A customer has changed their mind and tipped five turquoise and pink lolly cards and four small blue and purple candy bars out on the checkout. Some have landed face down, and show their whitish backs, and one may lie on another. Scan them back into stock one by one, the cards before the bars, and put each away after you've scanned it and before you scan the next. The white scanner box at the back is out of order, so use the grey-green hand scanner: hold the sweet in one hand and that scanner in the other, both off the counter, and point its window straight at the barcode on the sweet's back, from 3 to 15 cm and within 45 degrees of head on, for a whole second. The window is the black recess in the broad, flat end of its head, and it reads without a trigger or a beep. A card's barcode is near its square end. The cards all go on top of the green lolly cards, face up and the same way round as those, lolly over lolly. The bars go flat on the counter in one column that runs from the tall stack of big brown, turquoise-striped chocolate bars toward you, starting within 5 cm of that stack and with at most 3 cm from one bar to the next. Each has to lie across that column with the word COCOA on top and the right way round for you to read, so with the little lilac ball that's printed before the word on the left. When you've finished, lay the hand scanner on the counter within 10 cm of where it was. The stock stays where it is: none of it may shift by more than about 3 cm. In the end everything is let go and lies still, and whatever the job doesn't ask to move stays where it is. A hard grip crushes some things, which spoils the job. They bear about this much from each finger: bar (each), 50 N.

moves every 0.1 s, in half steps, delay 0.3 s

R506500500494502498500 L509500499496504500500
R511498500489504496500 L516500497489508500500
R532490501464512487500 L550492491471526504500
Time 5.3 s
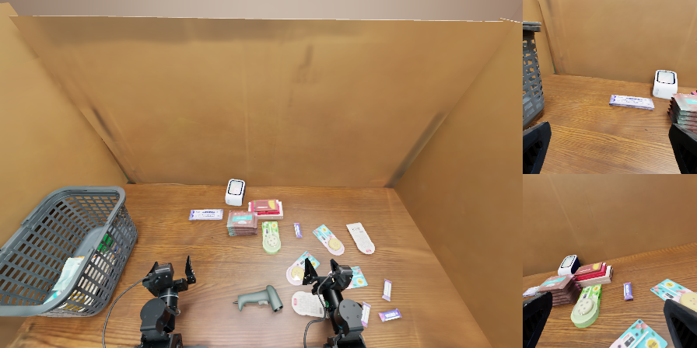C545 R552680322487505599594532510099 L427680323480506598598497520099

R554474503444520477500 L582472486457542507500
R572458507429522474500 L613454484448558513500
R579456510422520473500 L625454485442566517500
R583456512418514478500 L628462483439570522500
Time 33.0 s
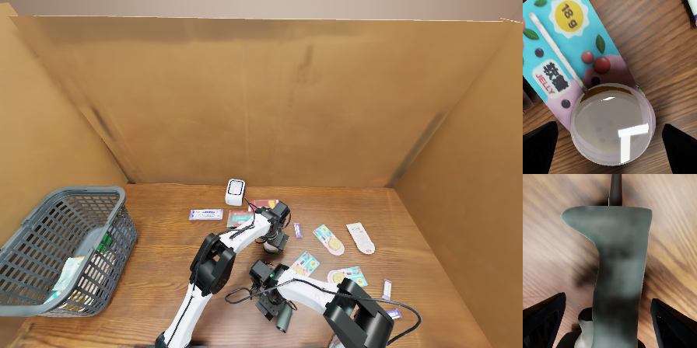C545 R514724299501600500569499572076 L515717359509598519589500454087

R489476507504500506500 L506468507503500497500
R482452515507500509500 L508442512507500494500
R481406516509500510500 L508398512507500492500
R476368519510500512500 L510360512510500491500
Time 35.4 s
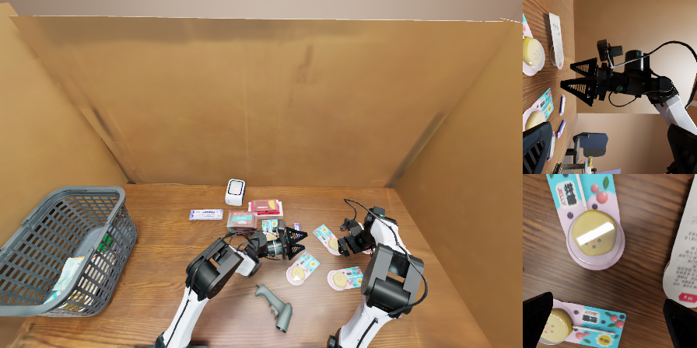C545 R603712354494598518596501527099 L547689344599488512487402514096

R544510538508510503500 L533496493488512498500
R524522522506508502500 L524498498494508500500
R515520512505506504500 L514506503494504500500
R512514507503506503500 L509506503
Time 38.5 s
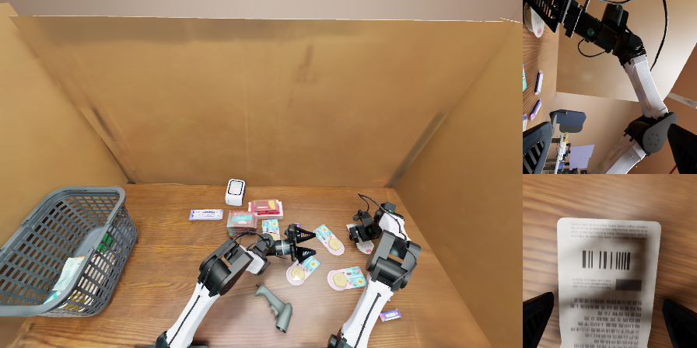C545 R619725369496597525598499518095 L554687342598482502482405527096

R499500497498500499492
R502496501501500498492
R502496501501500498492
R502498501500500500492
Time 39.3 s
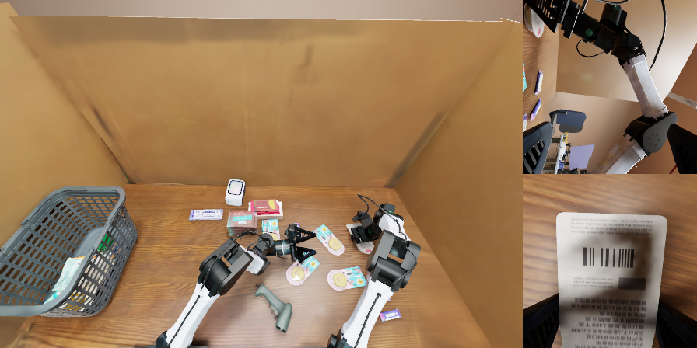C545 R619726368496597525598500518077 L554687342598482502482405527096

hold
hold
hold
hold
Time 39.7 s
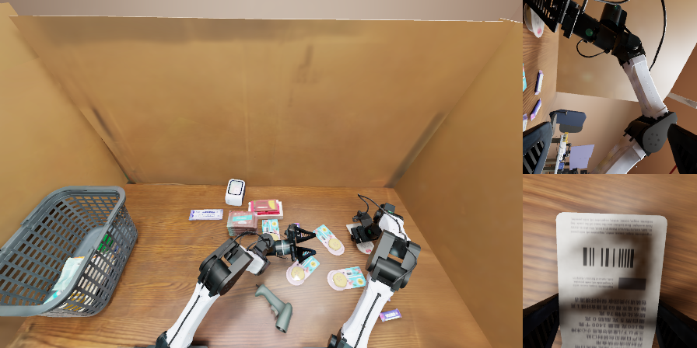C545 R619726368496597525598500518077 L554687342598482502482405527096

R505468508503500497500
R511438517508500495500
R508414518510502495500
R506394517512502496500
R478396507511510517500
R454398502515518533500
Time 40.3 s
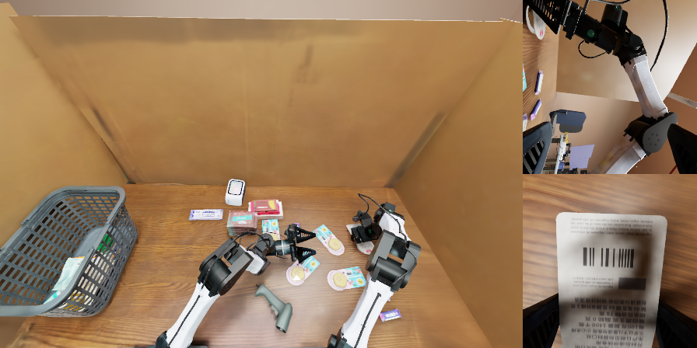C545 R618724368495597523598501518077 L554687342598482502482405527096

R419404494513532558500
R391408483507542579500
R372410476500548592500
R364412475497552599500
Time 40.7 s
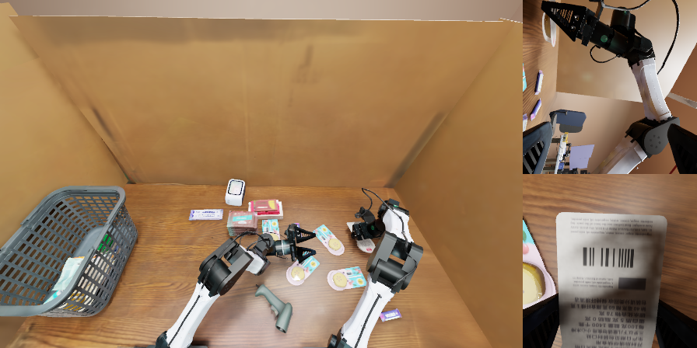C545 R612715364481596520598517510077 L554687342598482502482405527096

R362408475490556601500
R362402475488558602500
R367398478481558602500
R371396480477558602500
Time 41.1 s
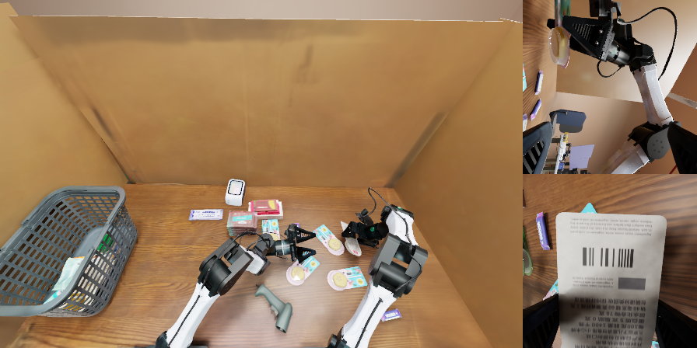C545 R593707357444580521579559483077 L554687342598482502482405527096

R393408490481548587500
R416418497484538571500
R444434507496524545500
R465448508502514529500
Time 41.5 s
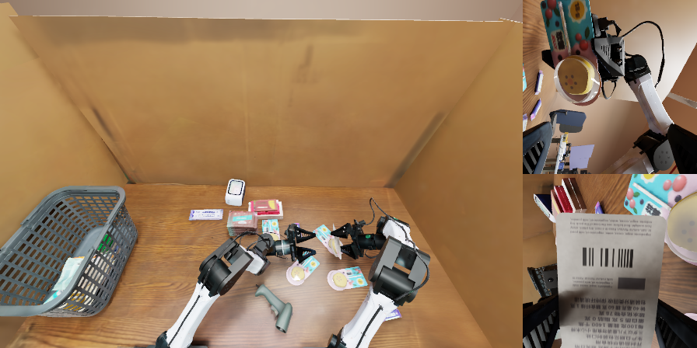C545 R574698349420551531533581453077 L554687342598482502482405527096

R479458509507508515500
R483466506507504509500
R483470505509502505500
R484472503509500503500
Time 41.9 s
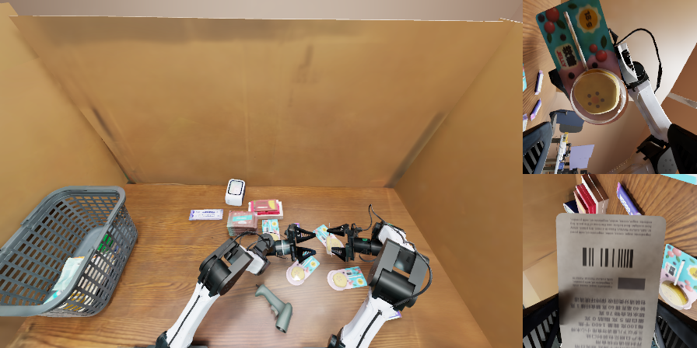C545 R569694350415538537514583446077 L554687342598482502482405527096

R488476504508500503500
R493488502
R496496500
hold
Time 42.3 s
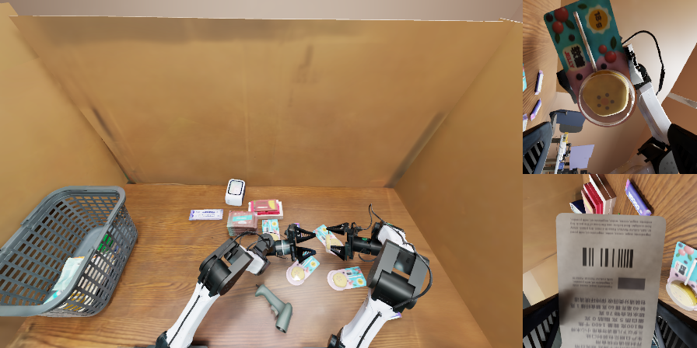C545 R568690350415536539512584448077 L554687342598482502482405527096

hold
hold
hold
L502502501
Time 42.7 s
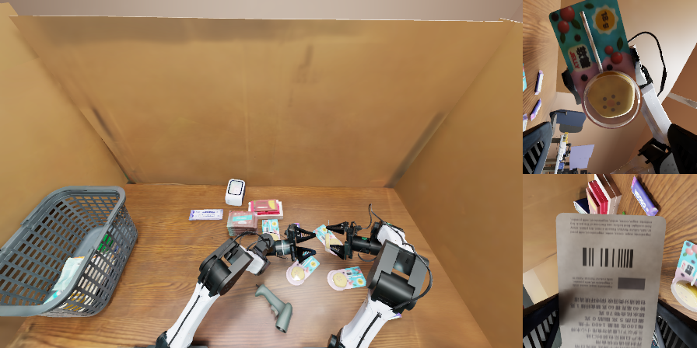C545 R567690350415535539511585448077 L554687342598482502482405527096

L506504500499502497500
L520502499
L531498497496502494500
L539488493496502494500
L542486496
L535488504
L530490507
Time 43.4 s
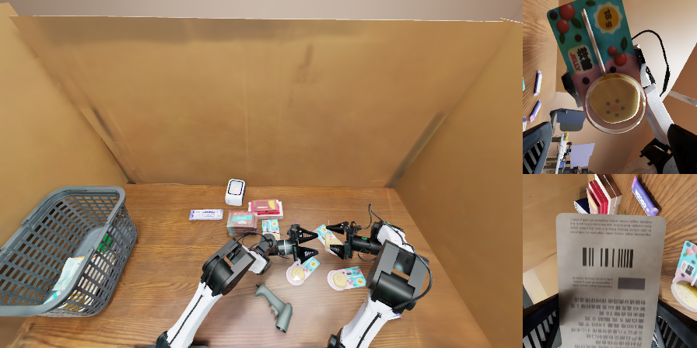C545 R567690350415535539511585448077 L558687341598480499481405526096

L521494508496496499500
L514496507
L506498507
L502498505
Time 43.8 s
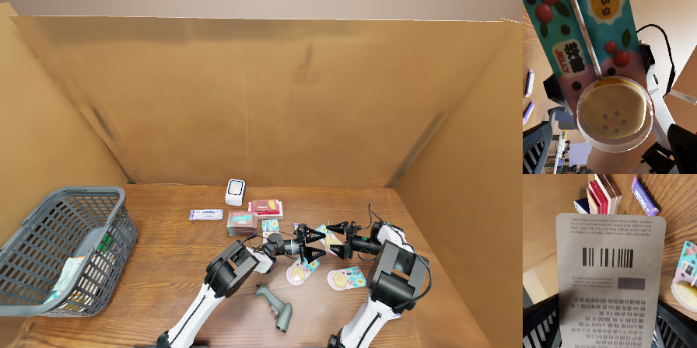C545 R567690350415535539511585448077 L564685341598480498481406527096

L502500505496496499495
L502500505496496499495
L502500505496496499489
L501500503498498499489
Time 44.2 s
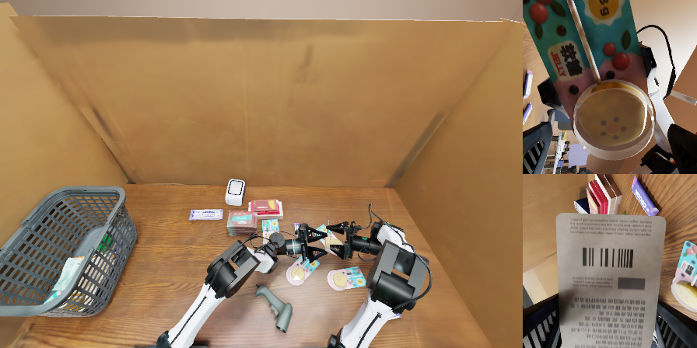C545 R567690350415535539511585448077 L564685341598480499481406527095

L501500503498500499489
L500498500498500499489
L500500500498500499489
L500500500500500500489
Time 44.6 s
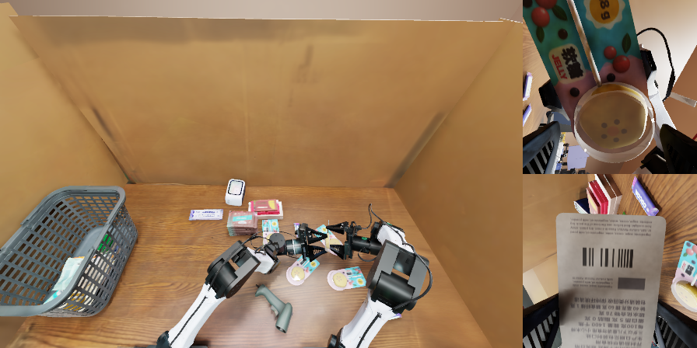C545 R567690350415535539511585448077 L565685342598480500480406527079

L500500500500500500489
L501500498500500500489
L501500498500500500489
L498500499500500500489
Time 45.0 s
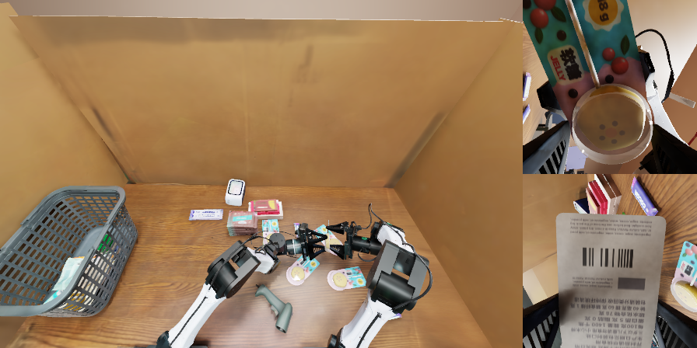C545 R567690350415535539511585448077 L565685342598479501480406528065

L499502497500500500495
L498502499500500500495
L500500500500500500495
L500502500500500500505
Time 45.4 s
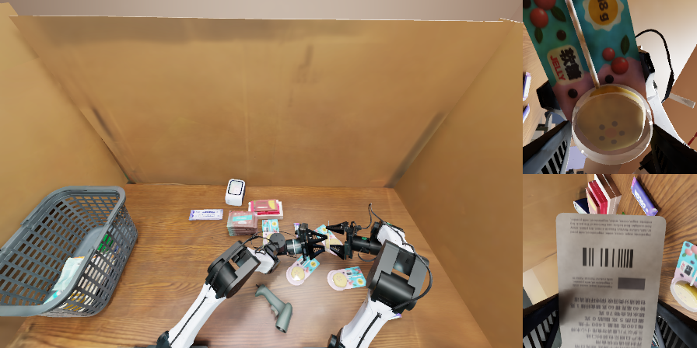C545 R567690350415535539511585448077 L565685342598479501480406528064

L498500499
L500500500
R500500500500500500522 L488466493504498500500
R500500500500500500522 L477432487507496498500
R516496497502500501512 L433402467507486511500
R533492497 L396360453512478519500
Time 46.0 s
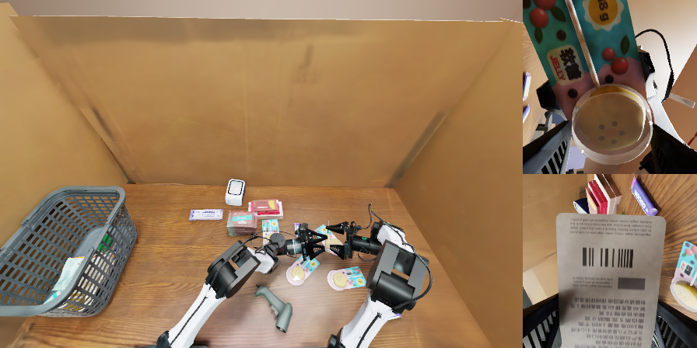C545 R567690350415535539511585448086 L565685342598480501480406528064

R543490493507496494500 L365356439513474528500
R555496490510492489500 L350374438513472535500
R514516469505470474495 L341416445507472543500
R474530456506448460495 L341438452504474546500
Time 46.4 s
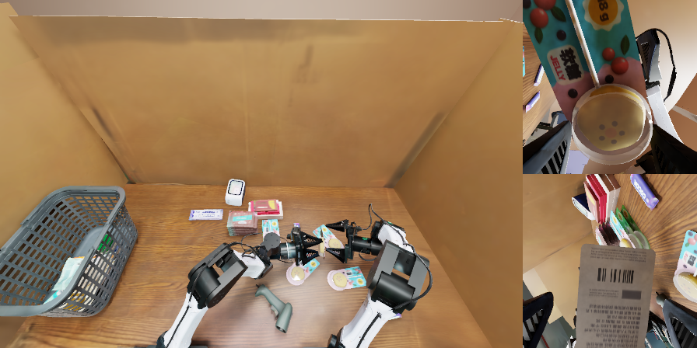C545 R568686349414534537510584446098 L552676333600498507495406535064

R437538434506426443492 L345446451500480547500
R412534416508410433492 L350450451496484545500
R406532403512406428492 L354448452492490544500
R412540397514406426492 L362430457492494540500
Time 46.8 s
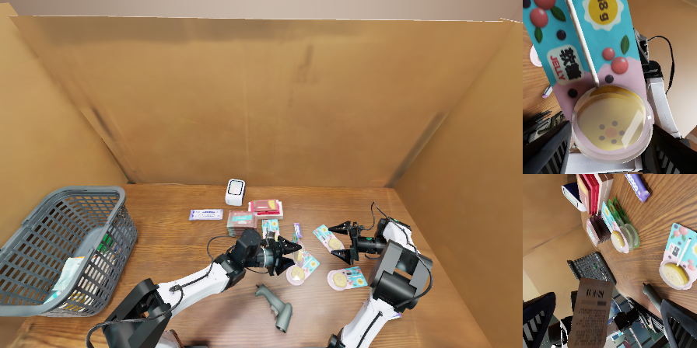C545 R565688343413545520531581450091 L526670321593533517522414546064

R419548397516410427492 L365410456493500530500
R424550401518414428493 L364404452493504525500
R428550407523420432500 L376408450492510516500
R432550413527426433500 L391414449494516511500
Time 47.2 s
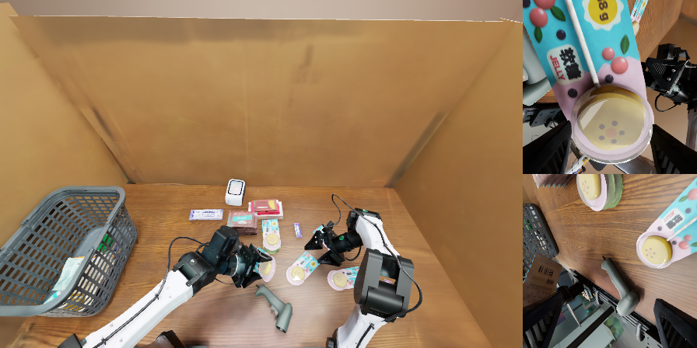C545 R544691327434574486575565487079 L500667311575565513544438565064

R433550417533430435500 L432434466502518501500
R435550423538434437500 L468456484510518495500
R443544436542444445500 L492474493511514493500
R450538450545454453500 L498480493509510493500
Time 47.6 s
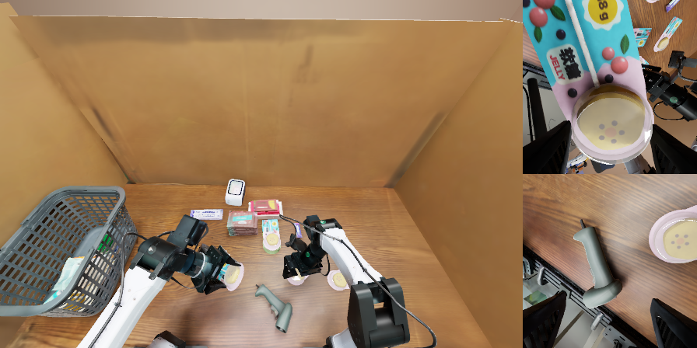C545 R526697311469593479584537540075 L478656303565576502551455573064

R477532476537474465500 L500482494505506493500
R497530497526490476500 L500484494503504492500
R512532513517502483500 L500484494503502492500
R514536514511504487500 L501484492503502492500
